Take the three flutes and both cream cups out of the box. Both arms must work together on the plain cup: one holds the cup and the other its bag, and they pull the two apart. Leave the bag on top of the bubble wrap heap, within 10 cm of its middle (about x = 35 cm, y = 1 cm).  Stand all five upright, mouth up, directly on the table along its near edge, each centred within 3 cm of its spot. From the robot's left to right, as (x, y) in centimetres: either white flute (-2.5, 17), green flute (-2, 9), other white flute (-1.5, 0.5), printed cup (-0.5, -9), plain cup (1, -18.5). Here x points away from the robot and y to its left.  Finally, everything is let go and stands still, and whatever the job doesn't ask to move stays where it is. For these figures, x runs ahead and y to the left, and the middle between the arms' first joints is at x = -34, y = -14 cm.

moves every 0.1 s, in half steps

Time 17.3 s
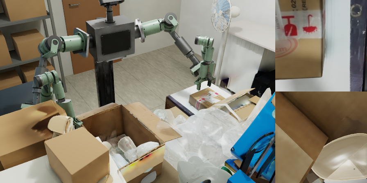C535 R413753506517596477405522523077e366740538 L611751615500600502412501453077e620727659

R498500500498496502500e494498498
R490496498496488504500e474488490
R482494504494478508500e450478481
R472496510492468514500e430468475
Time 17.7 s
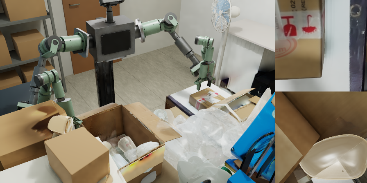C535 R411752508515596477402518508077e360737536 L611751615500600502412501453077e620727659

R462500521496460518500e416458475
R451506533500456520500e406448475
R441510545504456522500e404442481
R431512555510460522500e408438485
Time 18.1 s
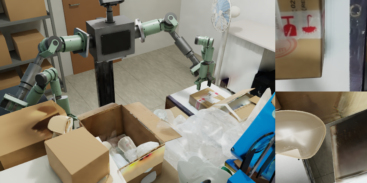C535 R400755517507598482403503475077e341727531 L611751615500600502412501453077e620727659

R427512559514466522500e416440489
R431508555516472520500e430444493
R443504543514480514500e446454497
R464500525508490508500e468472500
